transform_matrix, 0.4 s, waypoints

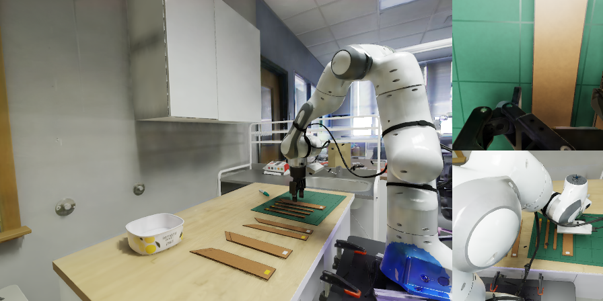R 413 -270 30, 0 -1 -100, 6 100 -1, 75. Camera 49 797 362, 60 -80 -7, -80 -60 -4
matrix: -0.998 0.057 0.002 0.413 0.057 0.998 -0.012 -0.270 -0.002 -0.012 -1.000 0.030; gripper: 0.075

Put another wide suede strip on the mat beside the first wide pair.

matrix: -0.998 0.067 0.000 0.410 0.067 0.998 0.000 -0.203 0.000 0.000 -1.000 0.071
